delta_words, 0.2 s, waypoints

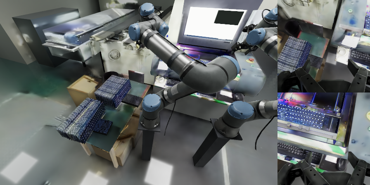R 728 408 879, 7 90 43, 99 -2 -12, 88. L 59 390 954, 4 88 48, 100 -1 -8, 88. Camera 1007, 0 67 75, 100 0 0

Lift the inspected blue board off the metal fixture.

L right 19 up 7 away 17 tipaway 1 cw 6
